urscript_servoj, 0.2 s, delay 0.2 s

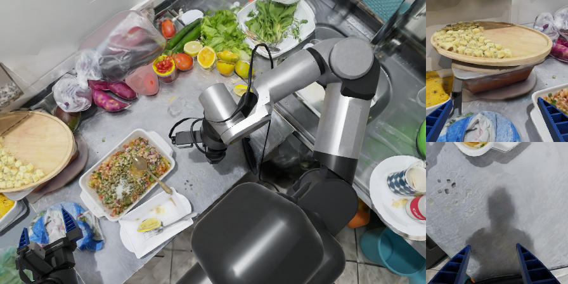R joints -106 -80 83 -132 77 -72 115, 290 -148 114, 11 12 -99, 78 -63 0, 52. L joints -2 17 38 -136 -123 -70 -67, 434 321 163, 93 -24 -28, -25 -97 1, 102. Camera 123 -4 959, 20 -19 -96, -69 -73 0
servoj([-1.8581, -1.3939, 1.4485, -2.2964, 1.3413, -1.2499, 2.0006]) # right
rq_move(125) # right
servoj([-0.0344, 0.3027, 0.6604, -2.3664, -2.1506, -1.2296, -1.1670]) # left
rq_move(0) # left

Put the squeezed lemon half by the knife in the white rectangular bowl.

servoj([-1.7983, -1.5778, 1.4745, -2.2418, 1.3282, -1.2442, 1.8479]) # right
